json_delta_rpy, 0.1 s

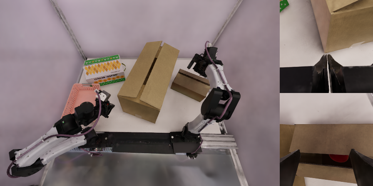R 426 -414 190, 64 -23 -73, -50 -85 -17, 87. L 158 150 215, 74 -56 -38, -58 -81 6, 0. Camera -128 -5 838, 50 -1 -87, -2 -100 -1

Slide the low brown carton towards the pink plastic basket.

{"right": {"position": {"x": 6.7, "y": -3.6, "z": -4.9}, "rotation": {"roll": 0.2, "pitch": 1.3, "yaw": 0.0}}, "left": {"position": {"x": -1.8, "y": -4.7, "z": -0.5}, "rotation": {"roll": 0.4, "pitch": 0.0, "yaw": -1.1}}}
